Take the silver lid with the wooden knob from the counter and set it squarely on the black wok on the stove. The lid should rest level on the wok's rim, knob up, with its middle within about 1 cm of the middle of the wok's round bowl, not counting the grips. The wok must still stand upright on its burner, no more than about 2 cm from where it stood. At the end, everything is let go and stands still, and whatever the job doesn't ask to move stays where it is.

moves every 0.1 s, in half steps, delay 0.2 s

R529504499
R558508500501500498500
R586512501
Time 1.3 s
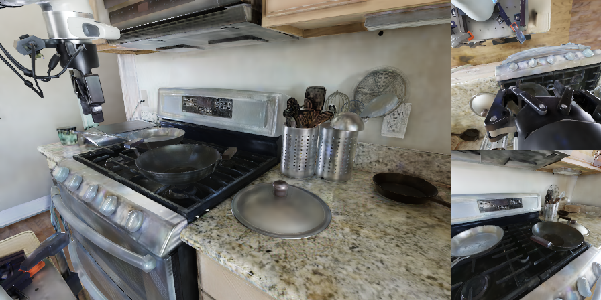C519 R422526387497599510434490574088e382433272

R604516499500498496500
R606516500
R605516502
R604512506500496496500
R602510509500496496500
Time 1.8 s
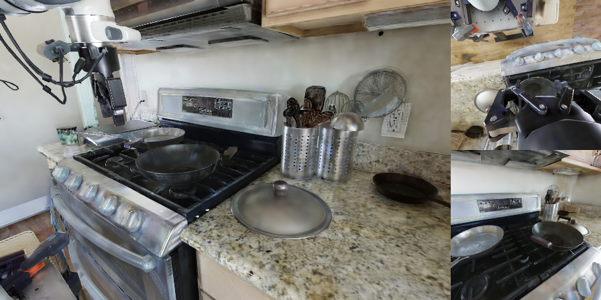C519 R437529386499599510434492575088e384430277

R604510510500496496500
R607510509
R605510508502496496500
R607512509
R607514509500496496500
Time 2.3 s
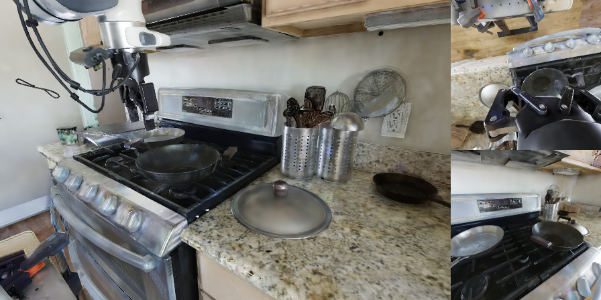C519 R456532386501599511434493575088e390425287

R605514508500496496500
R607514509500496496500
R609516508499494497500
R607516507499494497500
R609518508500496496500
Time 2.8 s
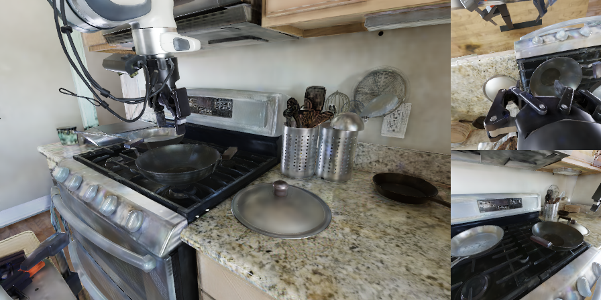C519 R473535386503599511433494574088e399423296

R611520509500496496500
R609520508498496495500
R609522508498496495500
R612522507500496496500
R609522508500496496500
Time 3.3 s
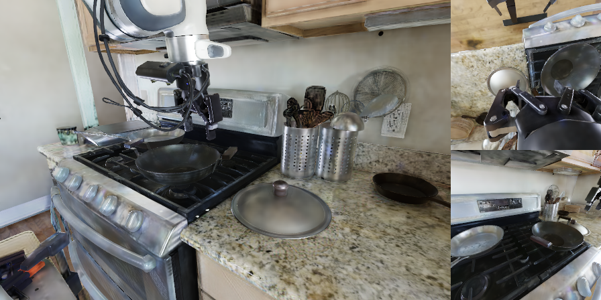C519 R488538386505599511433495574088e408422304

R610524506500496496500
R612528507500496496500
R609528508500494496500
R609532508498494495500
R609534508498496495500
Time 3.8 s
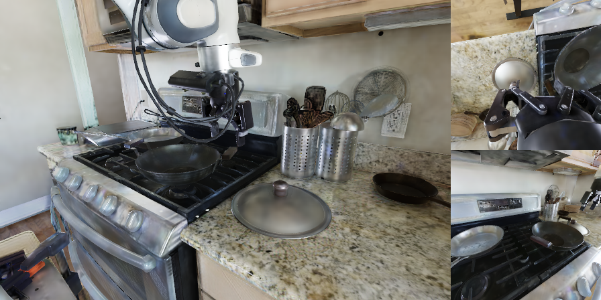C519 R507543387507599511433496574088e420423314

R607534509500496496500
R607538507500496494500
R607544509500496494500
R600544509500496496500
R576532510
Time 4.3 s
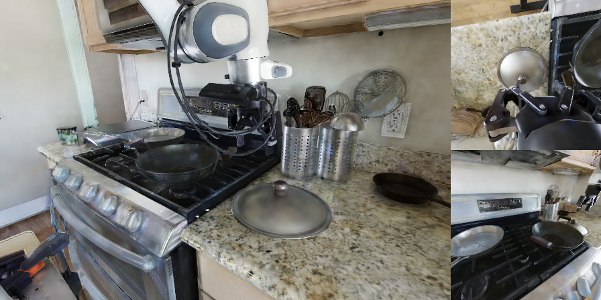C519 R523550387510599511432499574088e432427321

R565532511
R556530512502496496500
R549530512503496497500
R546528508
R540524508
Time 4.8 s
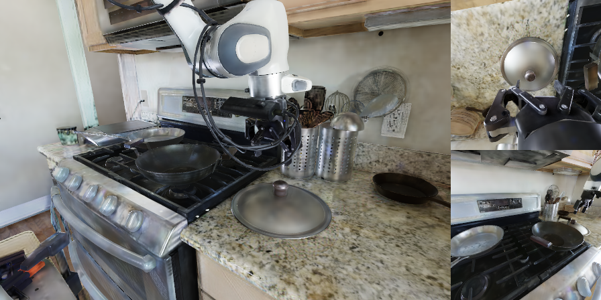C519 R532557388511599510432500573088e440431327

R534516507
R527512507
R525512508503498497500
R523512507
R521514507
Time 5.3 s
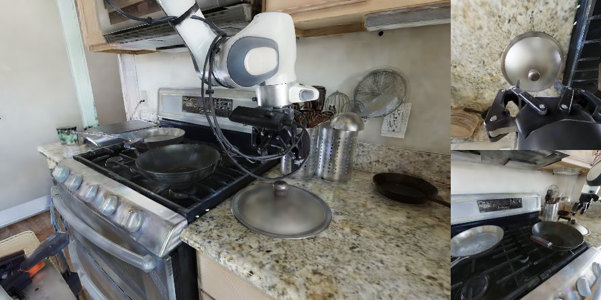C519 R535561388511599510432500573088e444434329

R519514506
R517510505
R517504505
R516500504
R515496506
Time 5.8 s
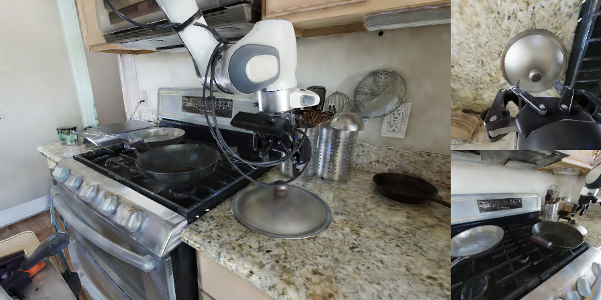C519 R536564389511599510432500573088e445435330

R516496504
R514496503
R512498503
R507500503
R503500503
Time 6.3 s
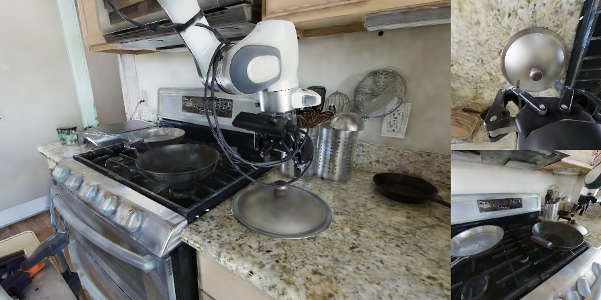C519 R538563389512599511431500572088e446435330

hold
hold
hold
hold
hold
hold
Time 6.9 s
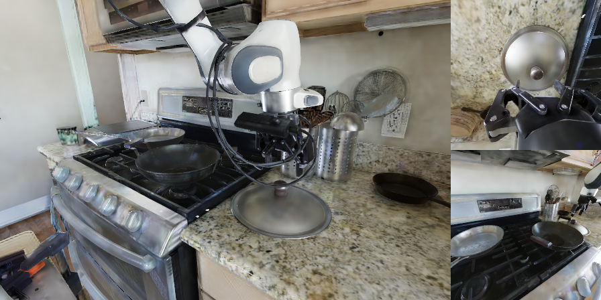C519 R538563389512599511431500572088e446436330

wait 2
R496514500
R490528504
R491542505
R492548503
R495546502
R496534500
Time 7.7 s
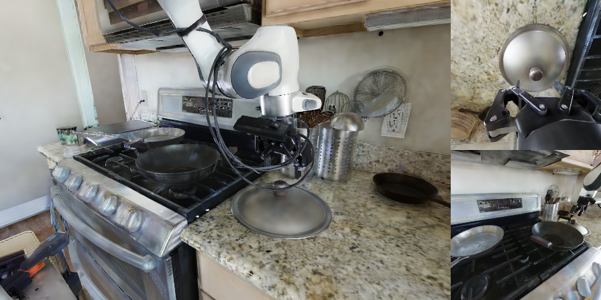C519 R537568390512599512431500572088e448437332

R498526499
R500520500
R501518503
R501518503
R501518503
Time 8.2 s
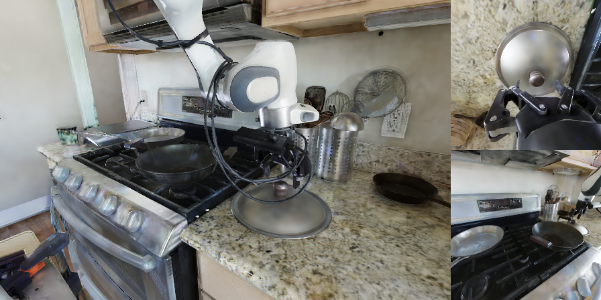C519 R537573390512599511431500572088e450440334

R503518503
R503514503
R503508503
R504504502
hold
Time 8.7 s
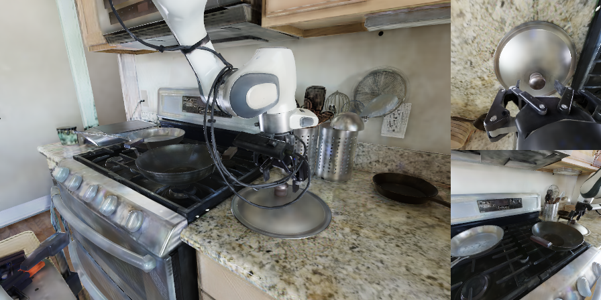C519 R537575391512599511431500572088e451441334

hold
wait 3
R500502500500500500460
R500502500500500500460
R500500500500500500460
R500500500500500500460
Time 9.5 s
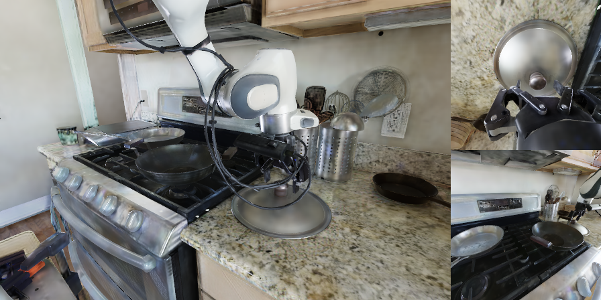C519 R537576391512599511431500572070e451441334

R500500500500500500460
R500500500500500500460
R500500500500500500460
R500500500500500500460
R500500500500500500460
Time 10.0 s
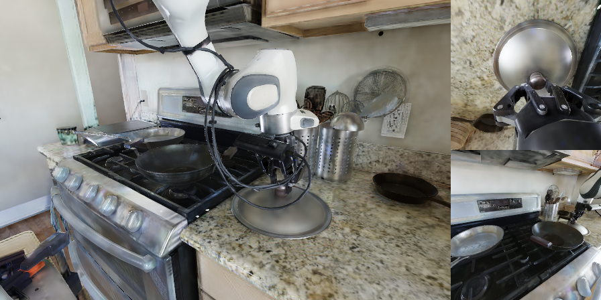C519 R538576391512599512431500572043e451441335

R500500500500500500460
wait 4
R503480497
R509458495
R516418492
R521378487
R518348483
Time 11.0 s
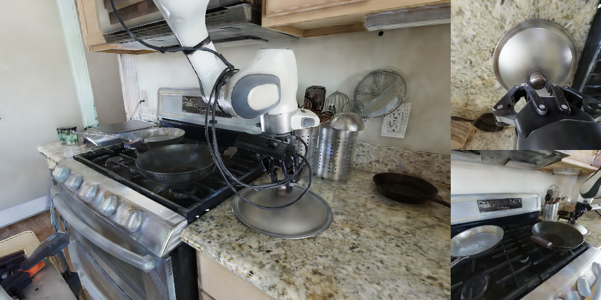C519 R540572391512599512431500573043e450439333

R513332479
R502328479
R496332479
R470346490
R450360501
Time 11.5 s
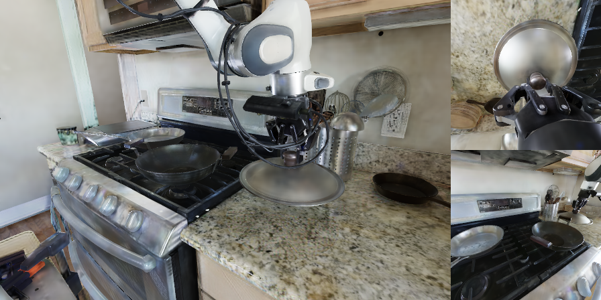C519 R543548391512598514431498572043e444434328

R426402513
R406438524494502500490
R401468526494504500490
R393486523494506500490
R395488519494506500490
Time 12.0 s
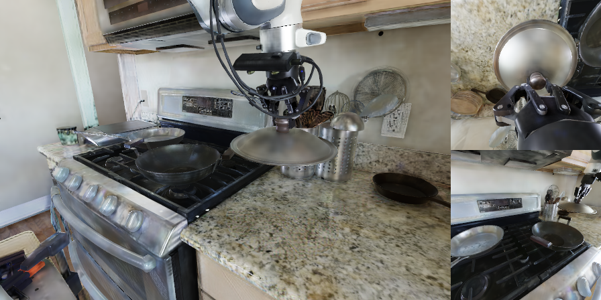C519 R534532397511598514429498570043e434428323

R401486515496506498490
R402482518497506497490
R402480518498508495490
R406480518498508495490
R405482520498508495490
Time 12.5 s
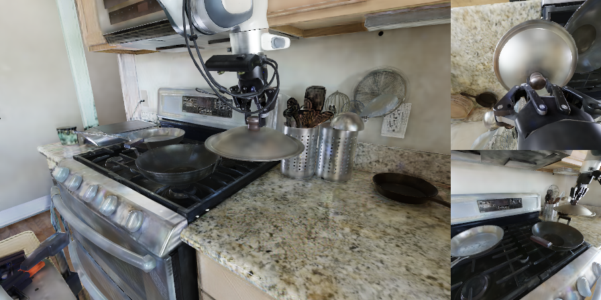C519 R517533404509599512428498570043e428426322

R405482521498506495490
R410484519500506494490
R409484521500508494490
R410484519500508494490
R413482518499508493490
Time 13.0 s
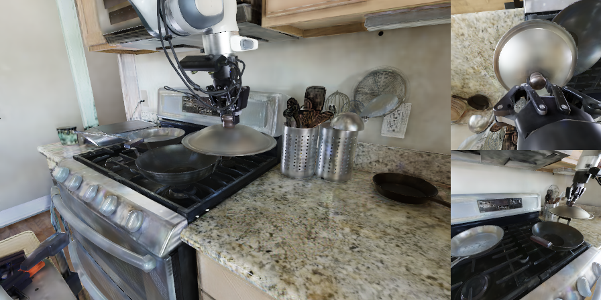C519 R499533413509599512429498570043e422424320

R412482520499506493490
R411482522499506493490
R414484519500506494490
R414486521500508494490
R414488521500508494490
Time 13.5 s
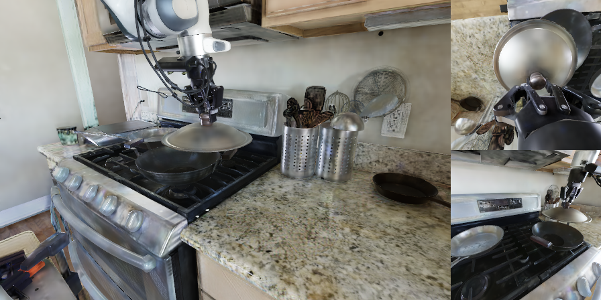C519 R484532420509599512428498570043e418424319

R419490519500508494490
R445488508500508494490
R455494503500506494490
R466500499500506494490
R468504500500508494490
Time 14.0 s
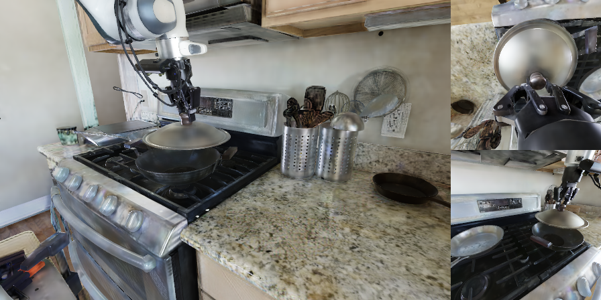C519 R470533426509599512429498570043e415423319

R467504502500508494490
R471504501500506494490
R480500501500506494490
R488504497500506494490
R493506497500506494490
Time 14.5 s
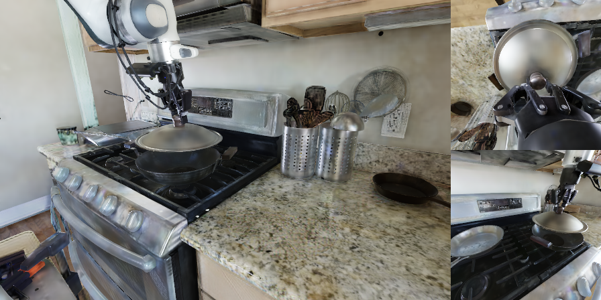C519 R464535428509599512429498570043e414423320

R494510498500506494490
R493512497500506494490
R493510497500506494490
R495504496500506496490
R497500497500506496490
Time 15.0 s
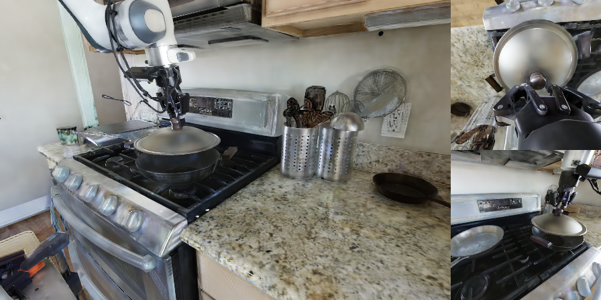C519 R463538428509599512429499570043e415424321

R500494496500506494490
R500492496500506494490
R500492496500506494490
R498492495500506494490
R498492495502506496490
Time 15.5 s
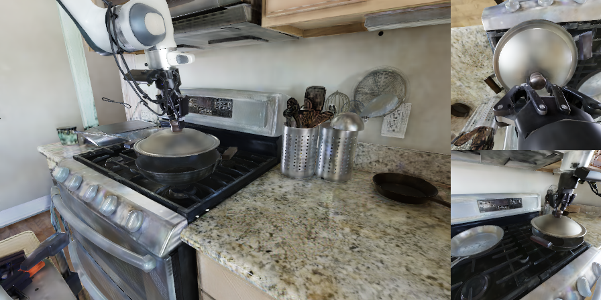C519 R463539428510599511429499570043e415424321

R499492493
R501492492
R504494491
R503496493
R502498496
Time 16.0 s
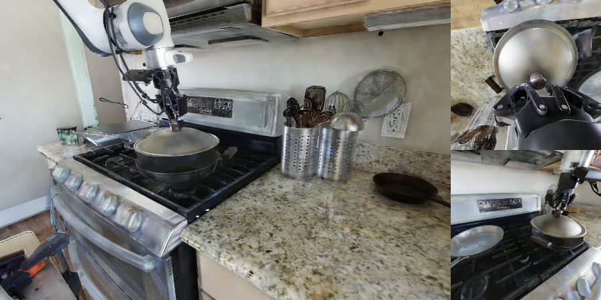C519 R463538428512599512431500572043e414424321

hold
hold
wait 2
R503516499
R505530498
R505542498
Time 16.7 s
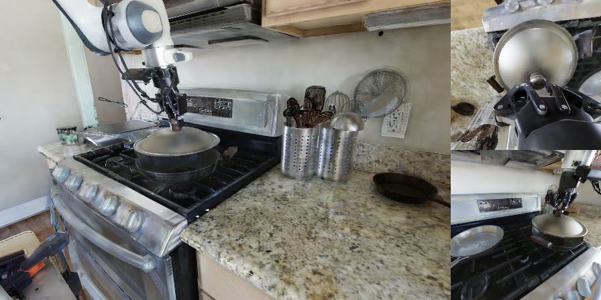C519 R463538427512599512431500572043e414423320

R506548500
R506546502
R504542506
R504536506
R503530508
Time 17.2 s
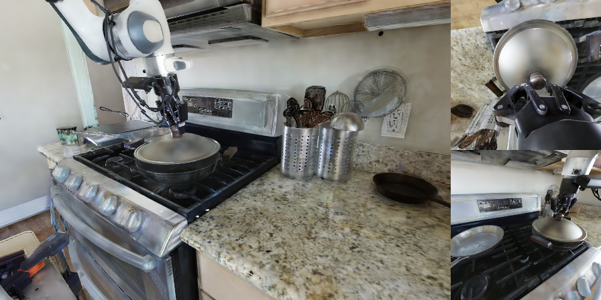C519 R463544426512599512431500572043e415424322

R504524506
R504522506
R504524506
R504522506
R504520506
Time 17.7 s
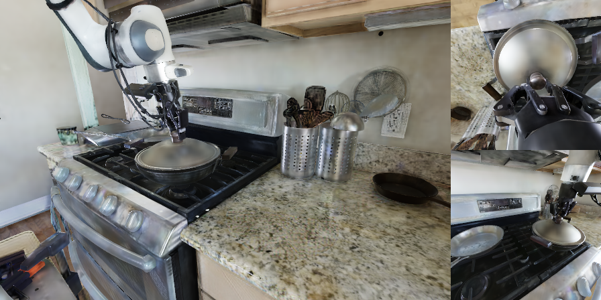C519 R463548426512599512431500572043e417425324

R504516506
R504512506
R504510506
R504508506
R504508506
